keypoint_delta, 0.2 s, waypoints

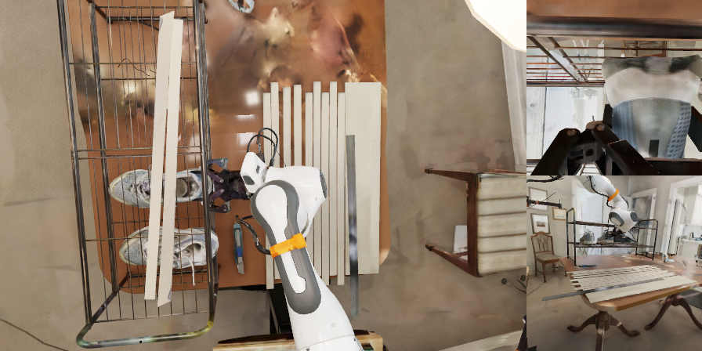R -96 917 -108, -89 45 -5, 5 -2 -100, 68. Camera 1122, 9 99 -9, 100 -9 0

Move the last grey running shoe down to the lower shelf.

R496504499503501464498503541
